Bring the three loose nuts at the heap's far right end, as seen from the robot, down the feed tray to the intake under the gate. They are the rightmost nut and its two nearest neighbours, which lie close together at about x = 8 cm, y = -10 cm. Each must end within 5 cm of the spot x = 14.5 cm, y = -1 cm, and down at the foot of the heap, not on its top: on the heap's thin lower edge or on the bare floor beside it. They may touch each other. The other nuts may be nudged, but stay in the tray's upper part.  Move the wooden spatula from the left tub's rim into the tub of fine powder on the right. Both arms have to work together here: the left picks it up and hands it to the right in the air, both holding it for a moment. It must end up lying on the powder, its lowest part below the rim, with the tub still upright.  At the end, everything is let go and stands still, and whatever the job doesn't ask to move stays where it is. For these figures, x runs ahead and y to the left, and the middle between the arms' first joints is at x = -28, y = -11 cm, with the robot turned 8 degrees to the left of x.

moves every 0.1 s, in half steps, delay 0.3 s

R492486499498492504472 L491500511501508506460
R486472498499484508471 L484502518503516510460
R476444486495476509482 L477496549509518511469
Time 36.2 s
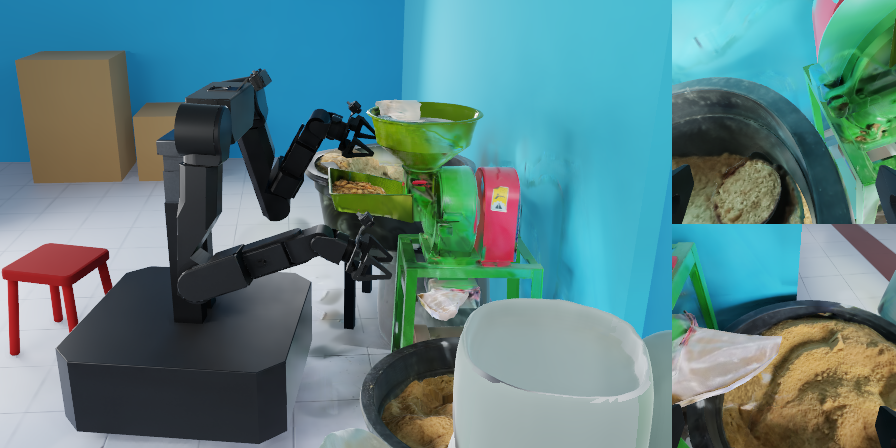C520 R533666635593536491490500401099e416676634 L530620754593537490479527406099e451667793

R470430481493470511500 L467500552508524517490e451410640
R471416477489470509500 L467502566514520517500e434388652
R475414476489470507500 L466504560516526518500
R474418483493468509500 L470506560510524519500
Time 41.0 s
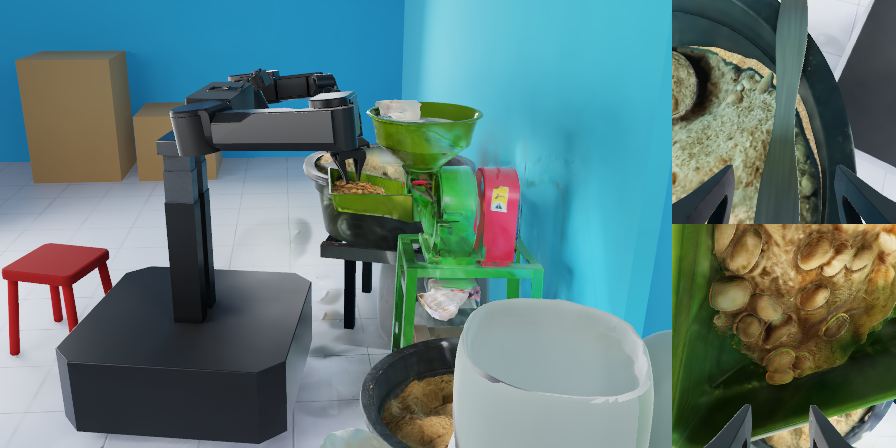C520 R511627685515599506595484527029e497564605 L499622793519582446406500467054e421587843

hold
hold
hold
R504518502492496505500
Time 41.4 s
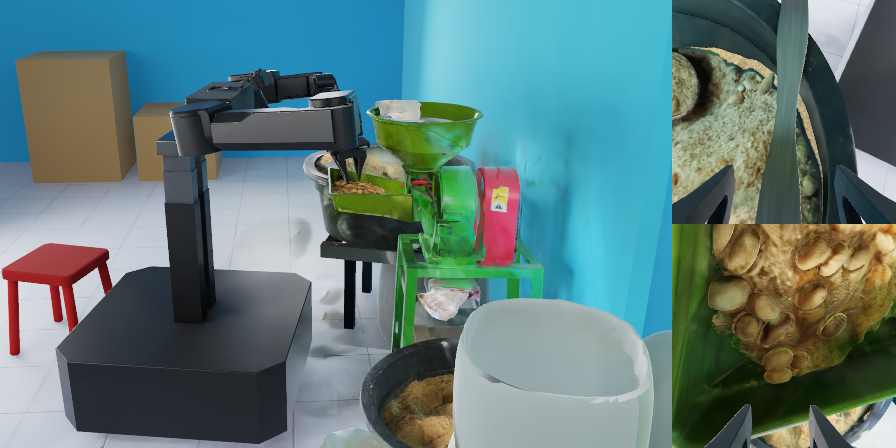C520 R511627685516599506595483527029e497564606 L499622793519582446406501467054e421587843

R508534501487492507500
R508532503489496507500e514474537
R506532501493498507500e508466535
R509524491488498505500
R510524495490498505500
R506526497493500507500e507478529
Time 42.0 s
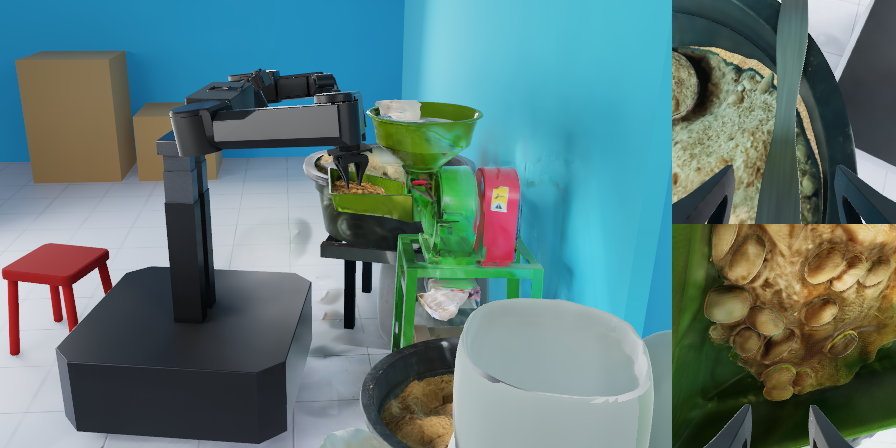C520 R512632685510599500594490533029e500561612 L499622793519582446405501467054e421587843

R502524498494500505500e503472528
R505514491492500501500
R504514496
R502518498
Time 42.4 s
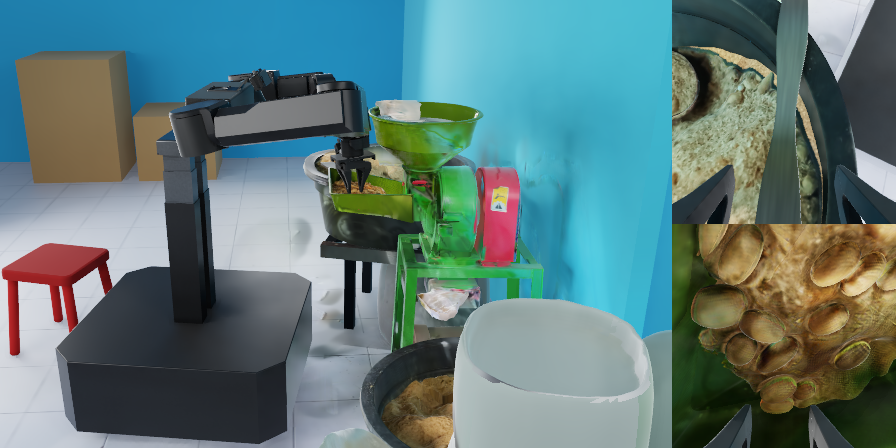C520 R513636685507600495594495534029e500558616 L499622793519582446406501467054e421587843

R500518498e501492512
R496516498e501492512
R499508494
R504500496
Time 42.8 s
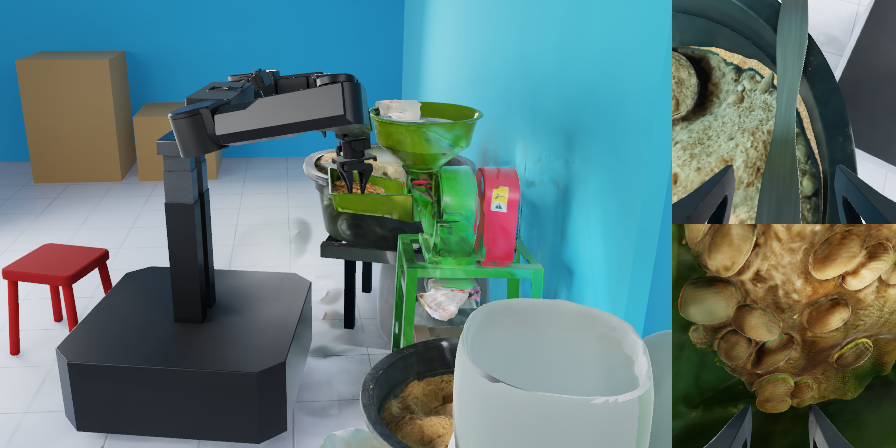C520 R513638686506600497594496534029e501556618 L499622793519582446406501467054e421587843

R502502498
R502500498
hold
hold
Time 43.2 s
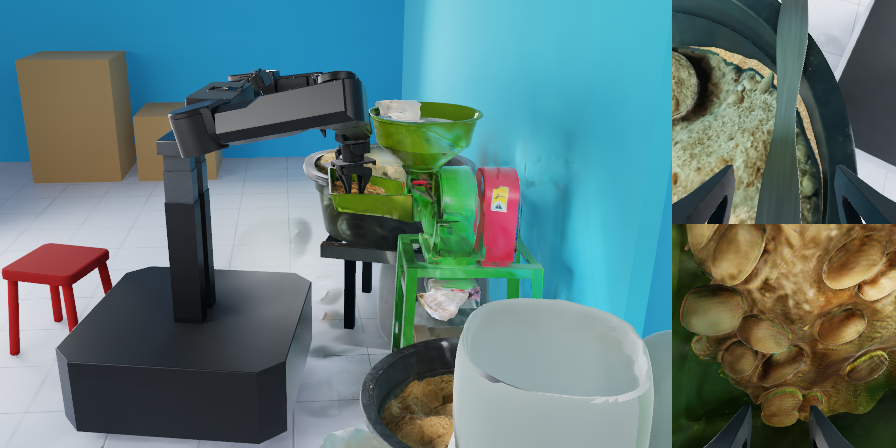C520 R513639685506600495594496534029e501555619 L499622793519582446406501467054e421587843

R502510496
R504518496
R500522498
R496522498
R496520498
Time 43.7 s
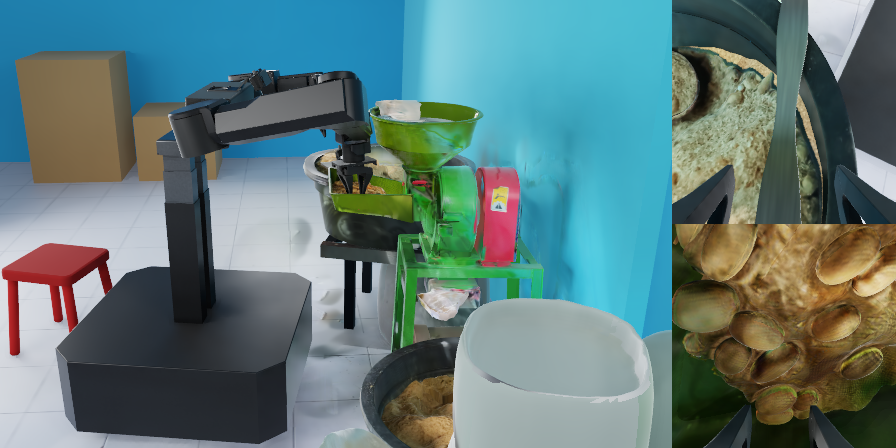C520 R514639685508600495594494535029e501556619 L499622793519582446406501467054e421587843

R496516498
R498512498
R496512498
R496512498
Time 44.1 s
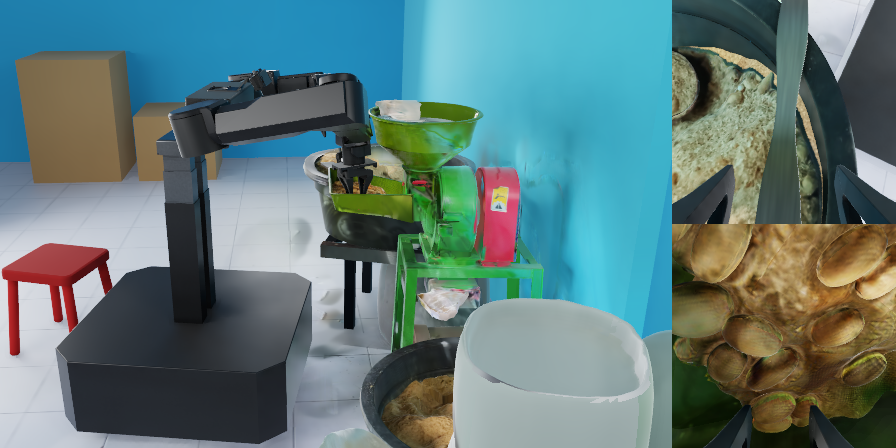C520 R514640685508600495594494534029e501556619 L499622793519582446405501467054e421587843

R496512498
R498508498500500504495
R500504500500500502495
R502502500500502500494
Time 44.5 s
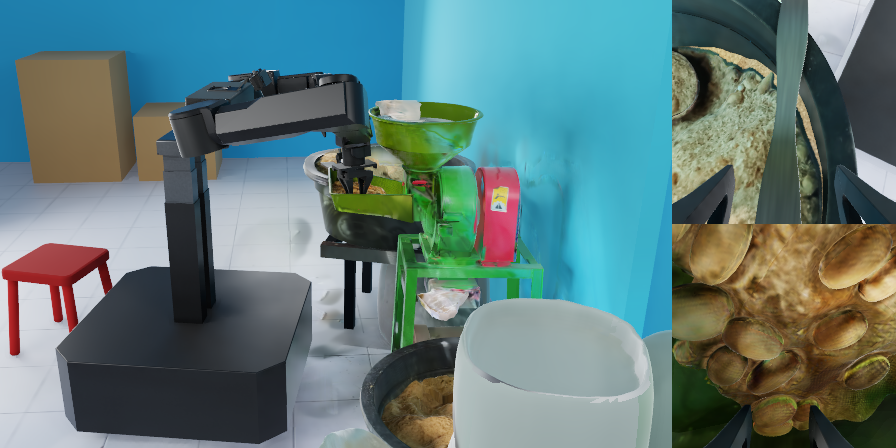C520 R514642685507600495594495534029e502557619 L499622793519582446406501467054e421587843

R502502500500502500494
R502502500500502500495
R504502500500502500494
R504502500502502500494
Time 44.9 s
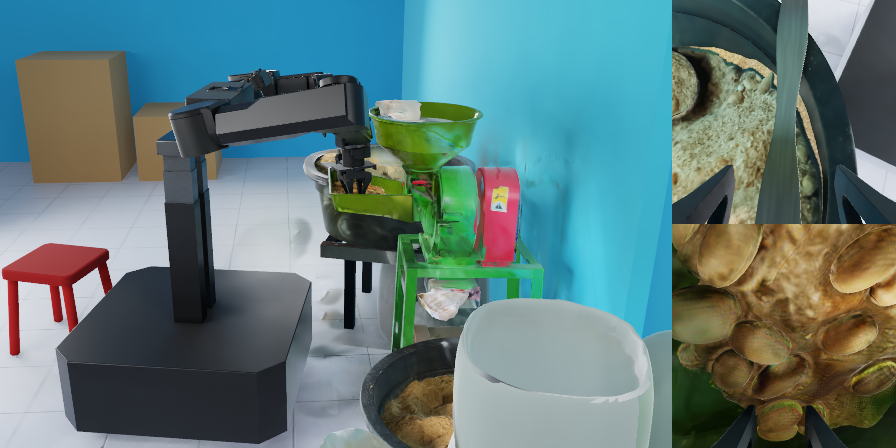C520 R513642685506600495594496535023e502557619 L499622793519582446405501467054e421587843

R506502501502502500494
R504502502502502500494
R504502502500502500495
R504502502500502500495
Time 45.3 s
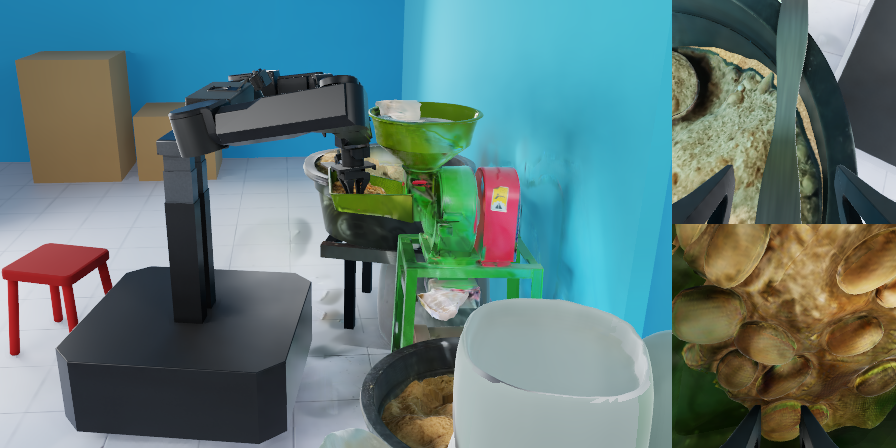C520 R513642685506600495593496535019e502557619 L499622793519582446406501467054e421587843

R506502501500502500507
R506502499
R506494499
R506488501502502498500
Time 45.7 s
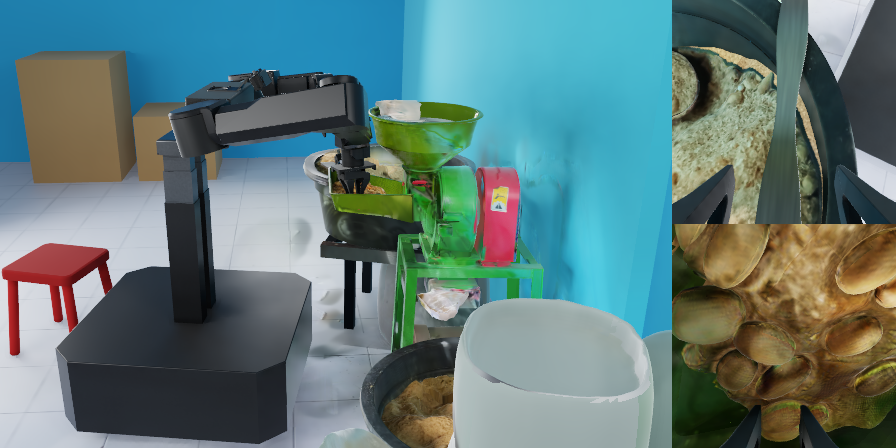C520 R513642685506600495593496535019e502557619 L499622793519582446406501467054e421587843

R506474503
R502462504502502496500
R504468502
R502478504
R500490500
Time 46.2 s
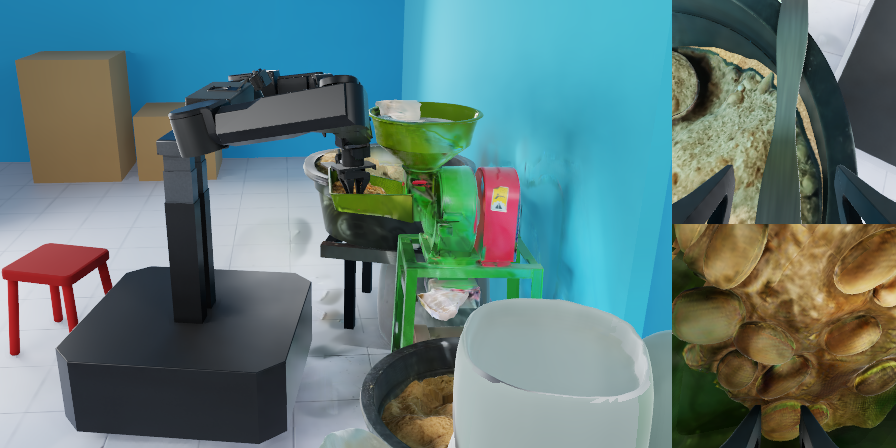C520 R513639685506600494594496534019e501556619 L499622793519582446406501467054e421587843

R498490500
R498490500
R498490500
R500490500
R500494500
hold
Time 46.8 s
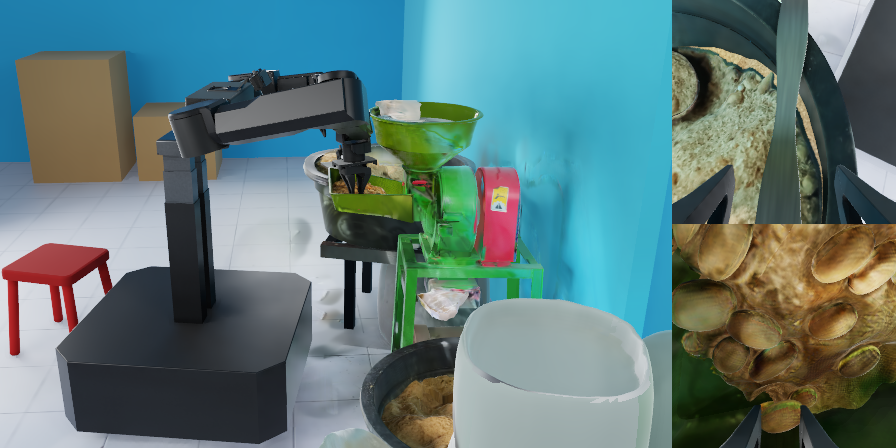C520 R514638685507600495594495533019e501555619 L499622793519582446406501467054e421587843

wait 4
R506498503501500492500
R513498507502502482500
R521500512505500473500
R524500516507500469500
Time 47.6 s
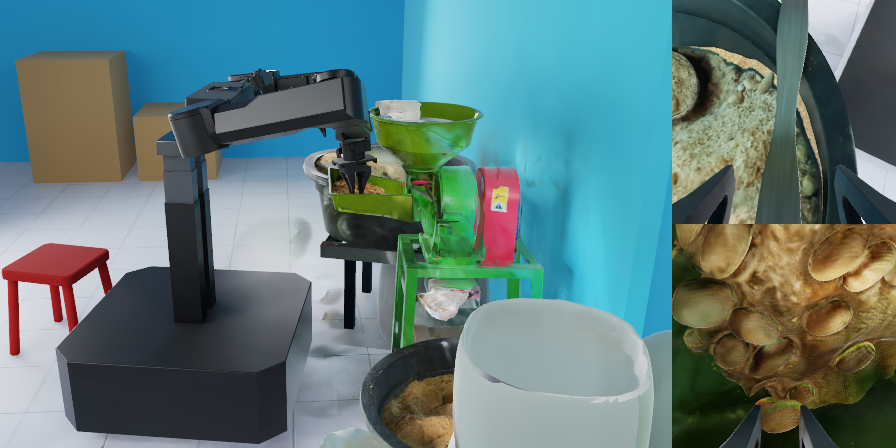C520 R514637685509599495594493533019e500554619 L499622793519582446406501467054e421587843

R530504521511500471500
R533510523515498474500
R541518524518500478500
R545522523520498480500
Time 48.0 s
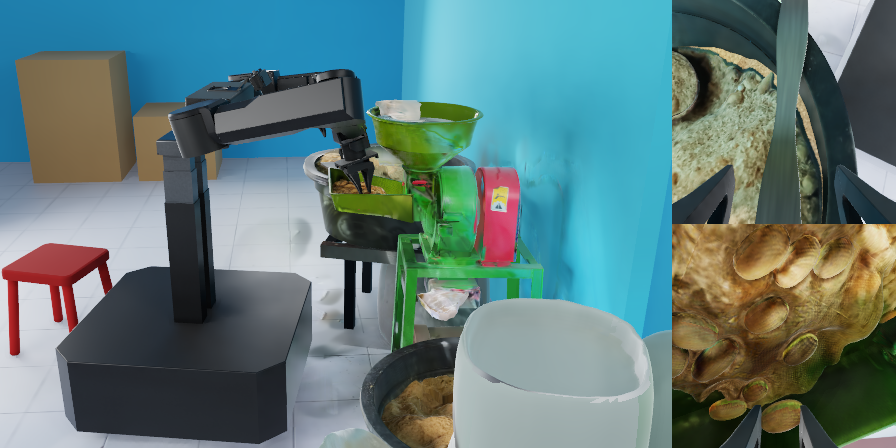C520 R522636688533594500590469531019e501555619 L499622793519582446406501467054e421587843

R547524525518498482500
R547526521515500486500
R546528517511502489500
R540532514507504491500
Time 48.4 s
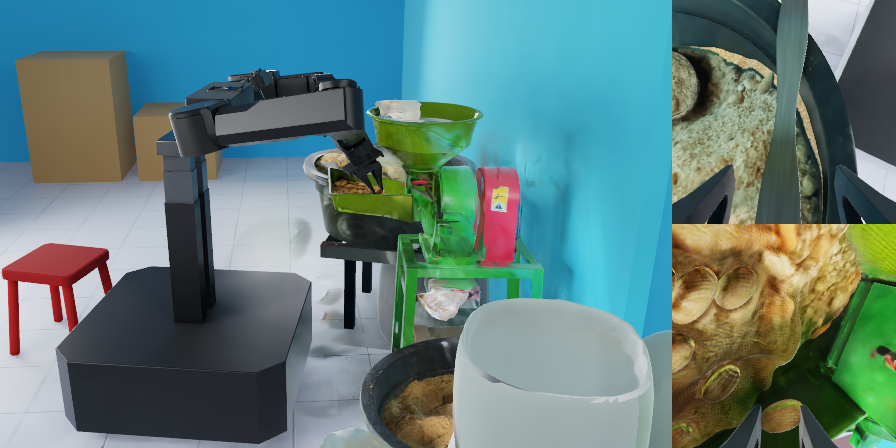C520 R530637694548587513582450528019e502560618 L499622793519582446406501467054e421587843

R530536513
R522538516500500500500
R513530513
R504522504
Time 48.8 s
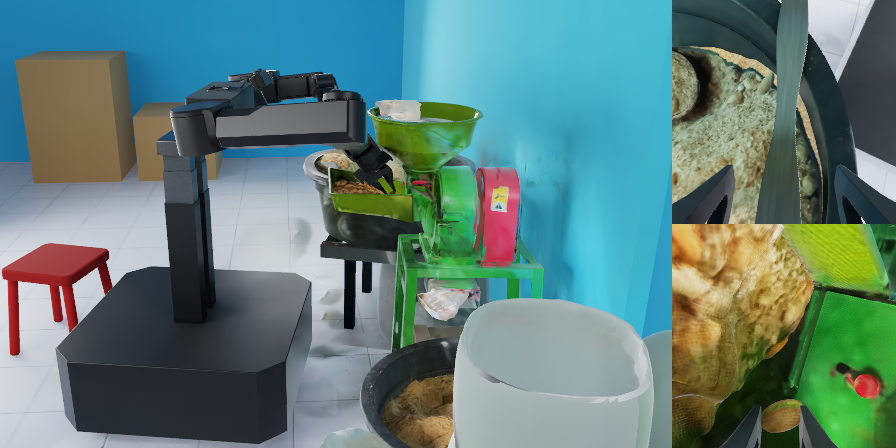C520 R538640696555581518578442523019e504565618 L499622793519582446406501467054e421587843

R500516502498498500514
R500514502498498500508
R498516502
R498514502
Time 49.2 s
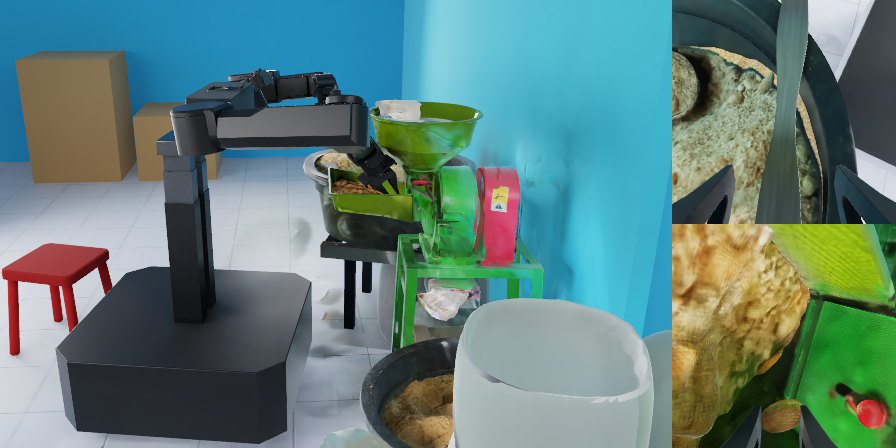C520 R540642697556581519578441523022e505567619 L499622793519582446406501467054e421587843

R498512504
R498508504
R498494500
R495484494502500498500
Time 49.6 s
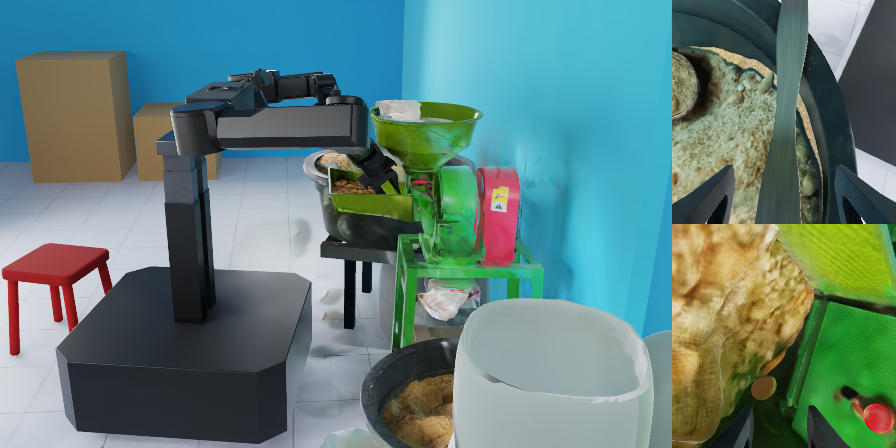C520 R540643697555581518578442523027e505567620 L499622793519582446406501467054e421587843

R484470486500502500500
R474460479496502502500
R463452472491502507500
R455452473485502514500e480460482
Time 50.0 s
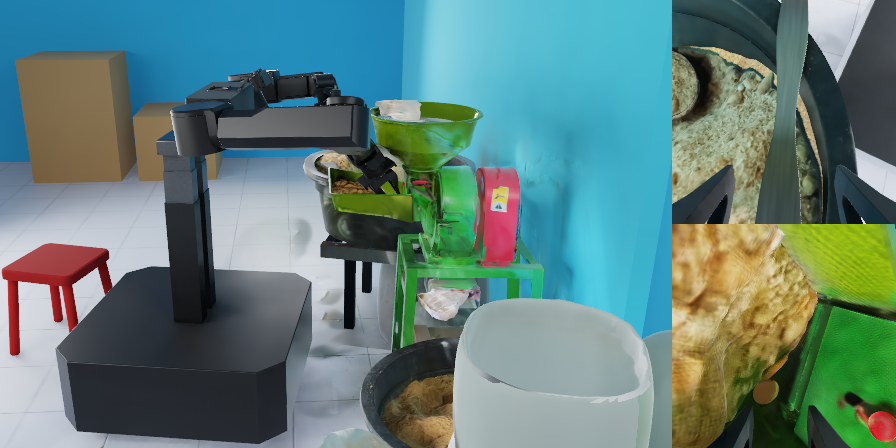C520 R539643697554582517579443524027e505566619 L499622793519582446406501467054e421587843

R453466477480500516500e488462497
R459476478478502518500
R470480481472502517500
R475486489467500516500
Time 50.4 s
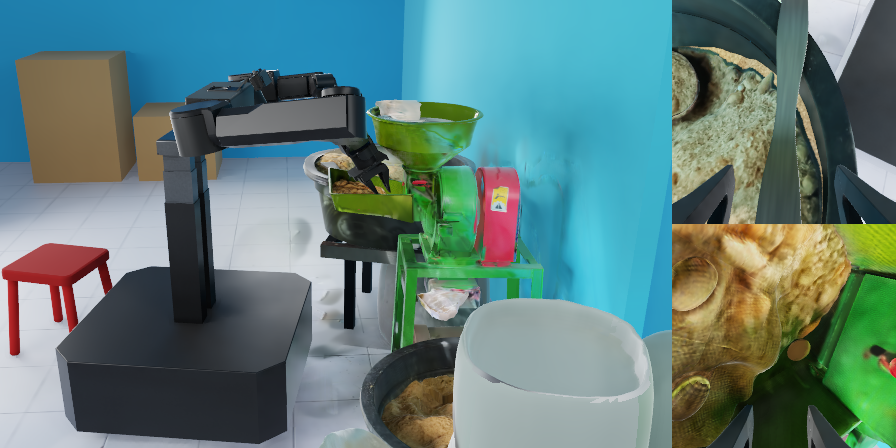C520 R530638691545589506585455527027e503561619 L499622793519582446406501467054e421587843

R479494488467502516500
R484494484467504516500e498442571
R488494483469504513500e494440571
R496490484471502507500
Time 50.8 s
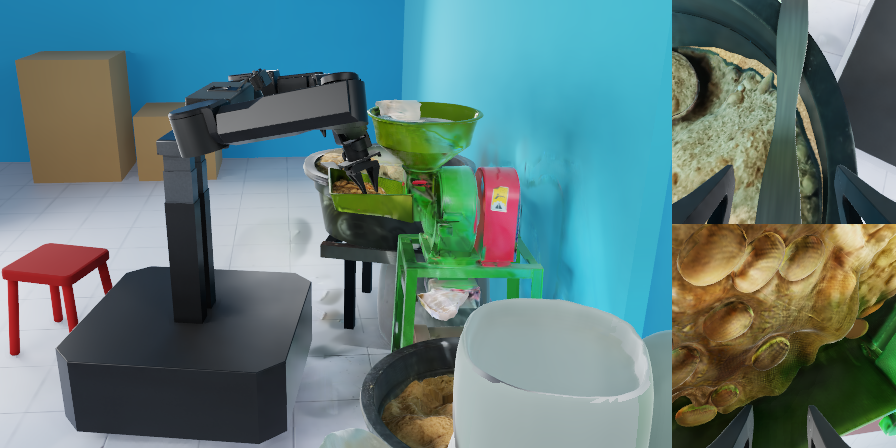C520 R521638687528595484592479534027e503553627 L499622793519582446406501467054e421587843

R497496490485502506500
R501502490490502505500e495478529
R499504492491502507500e495480533
R503500494488500503500
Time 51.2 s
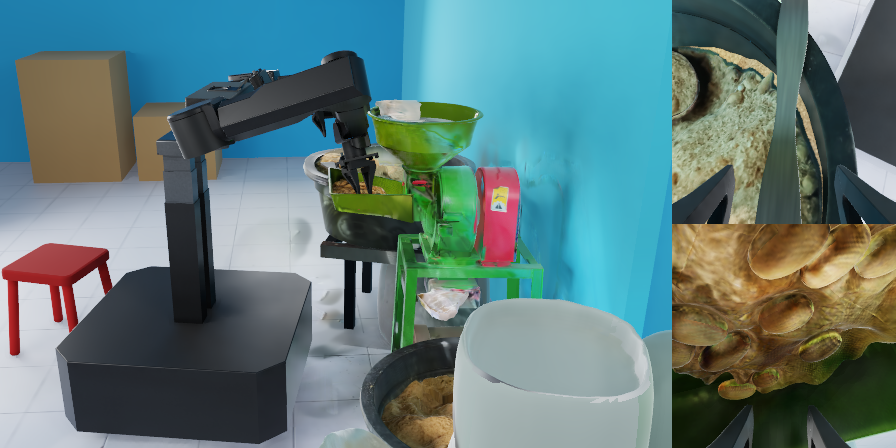C520 R519637685522593469593490536027e503547636 L499622793519582446406501467054e421587843

R504502498
R504506496
R502506498
hold
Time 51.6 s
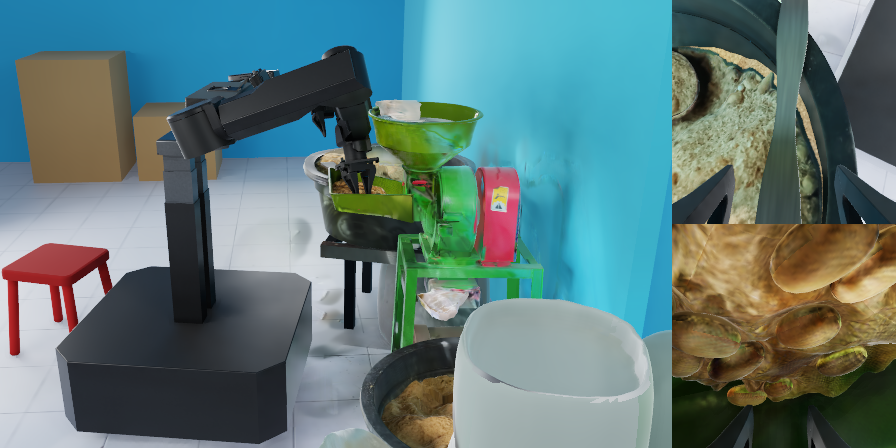C520 R518639684518592464593496536027e503546640 L499622793519582446405501467054e421587843

hold
hold
hold
R500510500
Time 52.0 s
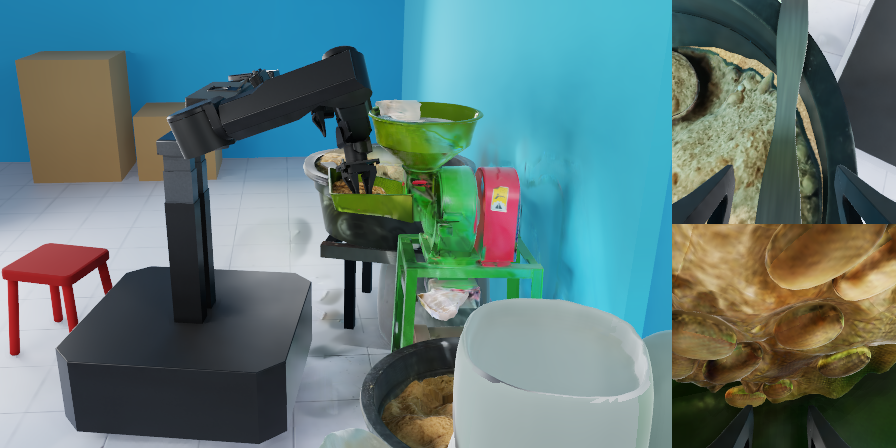C520 R519640683518592464593496536027e503547641 L499622793519582446405501467054e421587843

R500518498
R498520498
R498516498
R500510500
R498510500
R498510500
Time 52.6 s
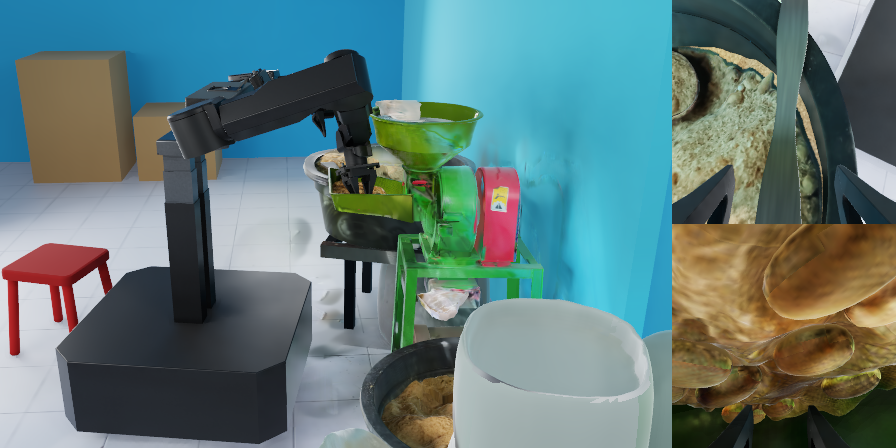C520 R519642683518591464593495536027e504548641 L499622793519582446406501467054e421587843

R496510500
R496510498
R496510500
R496510500498500502495
R496510498498500502495
R496510498498500502494
R492510499500500504494
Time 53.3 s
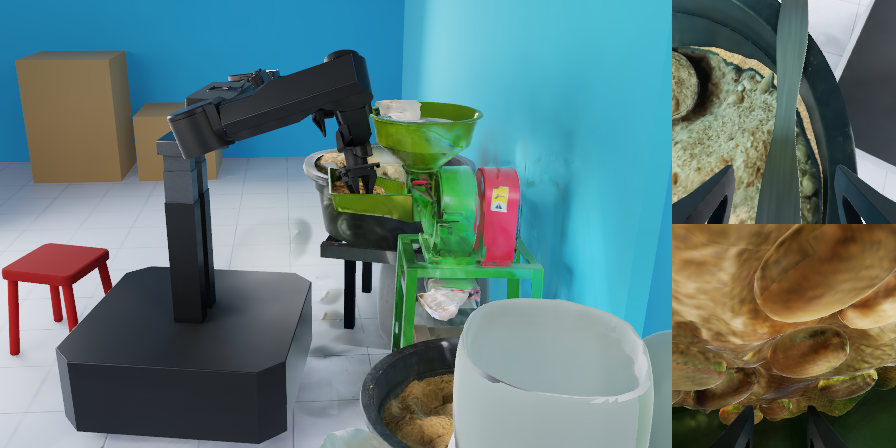C520 R519642683519591464593495536025e504548641 L499622793519582446406501467054e421587843

R492510497500500504495
R492510497500500504495
R492510497500500504507
R492510497
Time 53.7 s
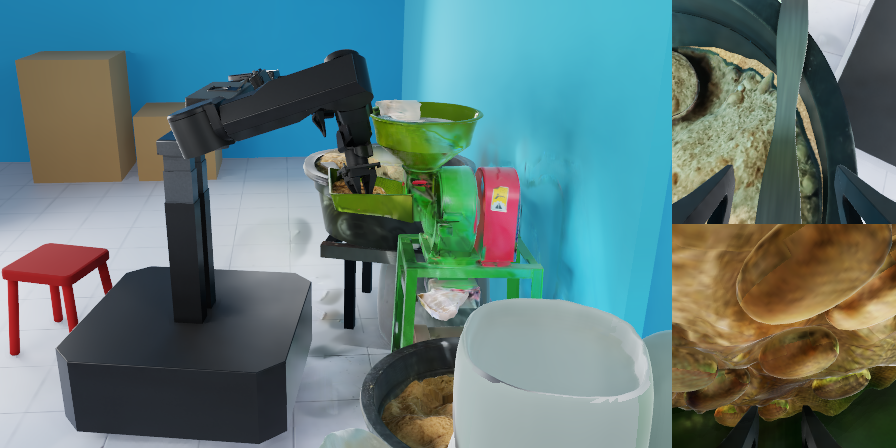C520 R520642684519591464593495535021e504548641 L499622793519582446406501467054e421587843

R492502499
R492494499500500502500
R494480501
R494464501502500498500
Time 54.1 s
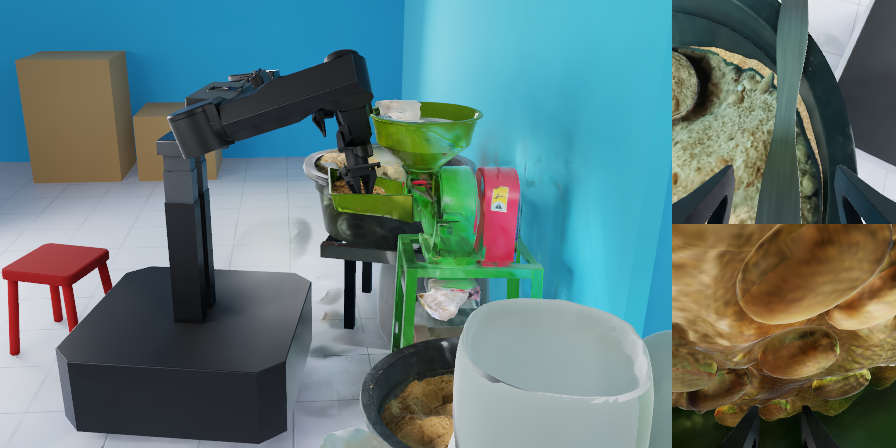C520 R520642684519591464593495535021e504548641 L499622793519582446406501467054e421587843

R498468500502500496507
R498478500
R496490498
R496492498502500500507
R496492498
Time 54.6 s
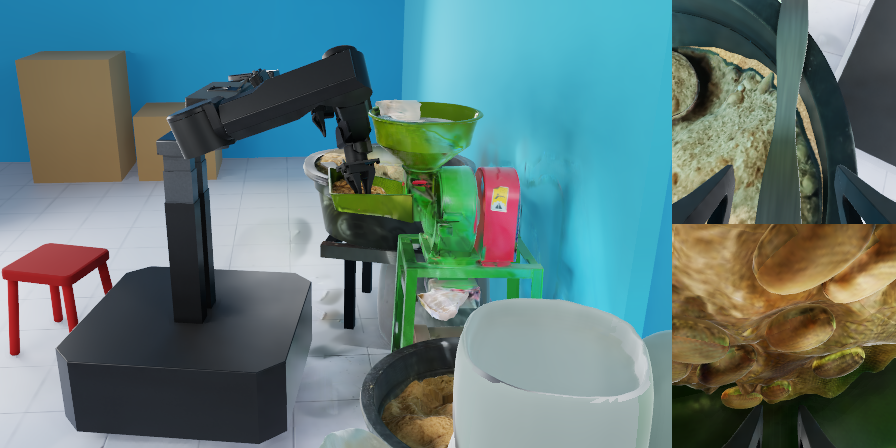C520 R519640684519591463593494535016e503546641 L499622793519582446406501467054e421587843

R498492498
R500492498500500500495
R502492498500500500495
R502494500500500500495
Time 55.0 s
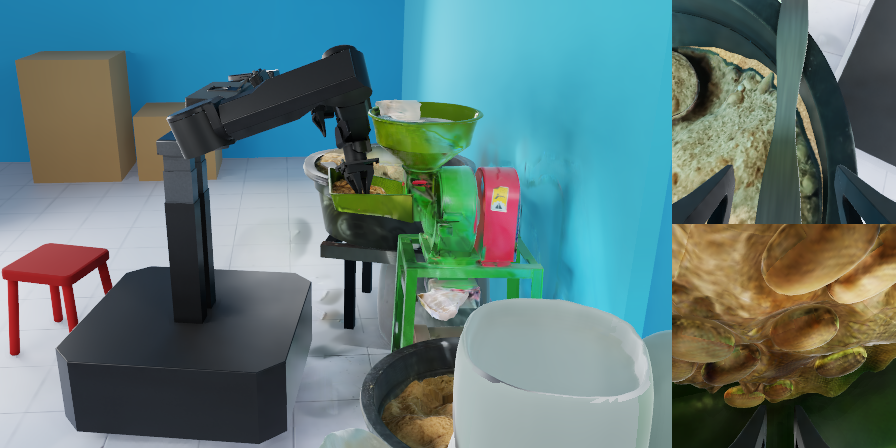C520 R519640684519591464593494536014e503546641 L499622793519582446406501467054e421587843

R500498500500500500495
hold
hold
hold
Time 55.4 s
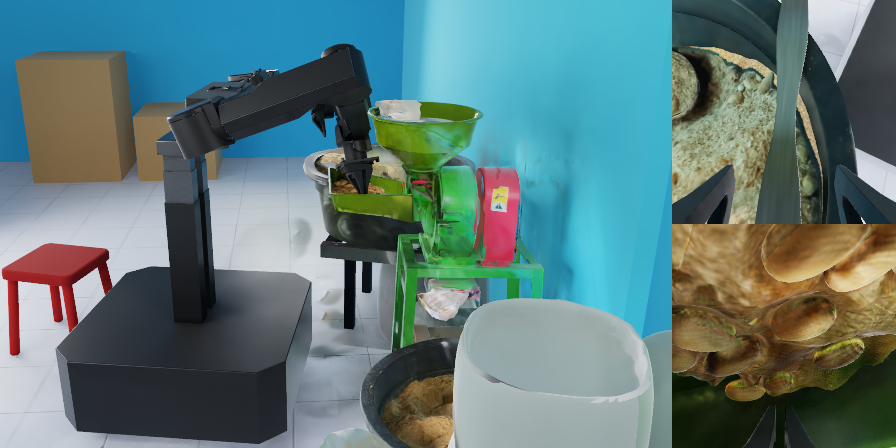C520 R519639684519591464593494535000e503545641 L499622793519582446406501467054e421587843

R500500500500500500524
R502500500500500500524
R500500500500500500519
hold
hold
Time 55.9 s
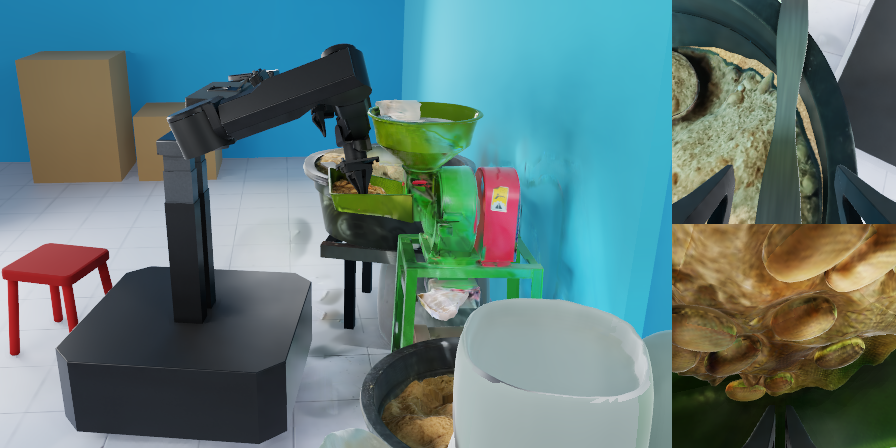C520 R519639684519591464593494535021e503545641 L499622793519582446405501467054e421587843

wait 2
R502508498
R501516494
R499518494
R495522494
R494526497
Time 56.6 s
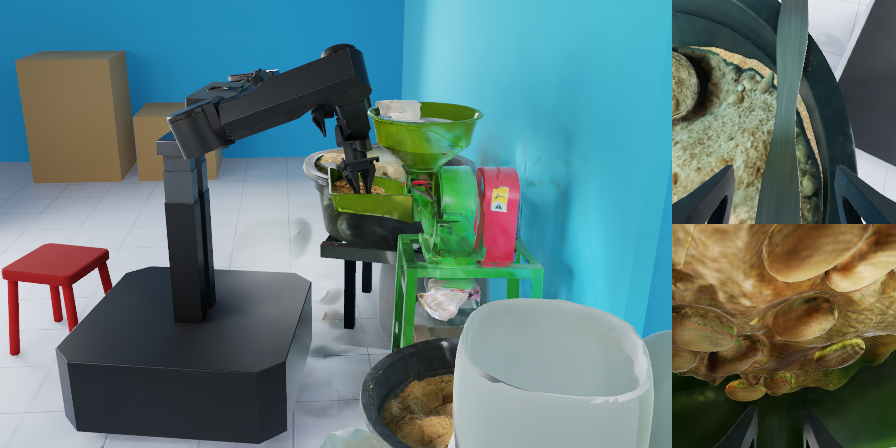C520 R519639684520591464593493536023e503546641 L499622793519582446405501467054e421587843

R492524497
R494522497
R494522499
R494524497
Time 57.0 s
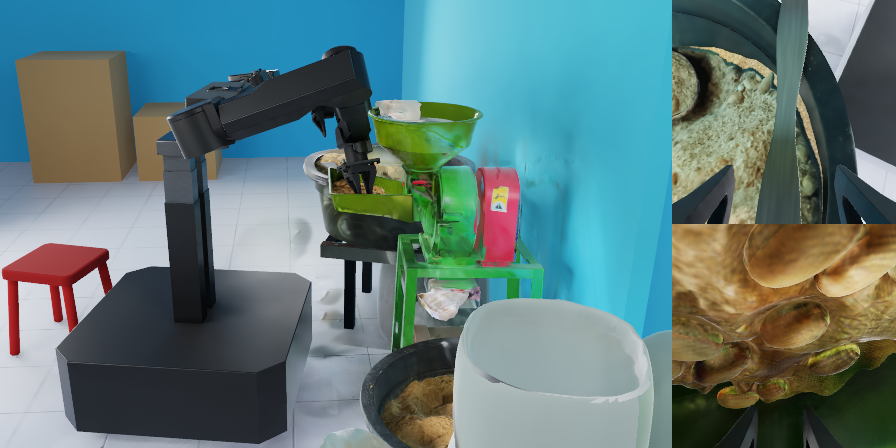C520 R520640683520591464593493535023e503547641 L499622793519582446405501467054e421587843

R494522499
R494518499
R494514499
R494514499
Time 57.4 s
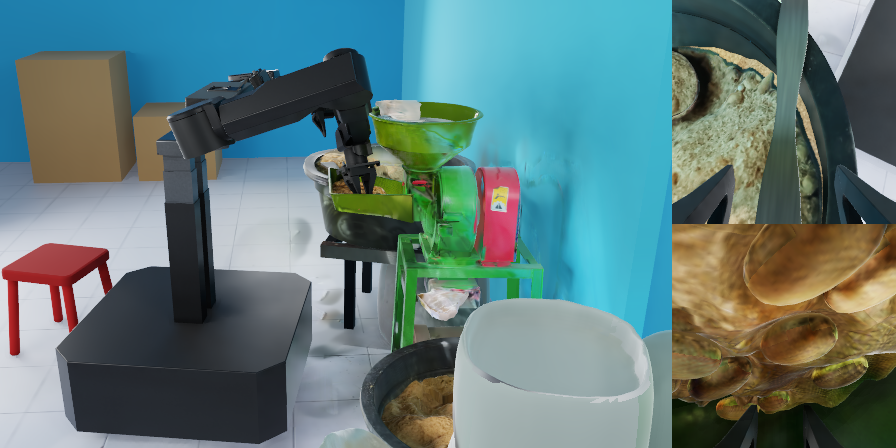C520 R520642683520591465593493535023e504548641 L499622793519582446405501467054e421587843

R494514501
R494514499
R496510498
R496510498
R496510498
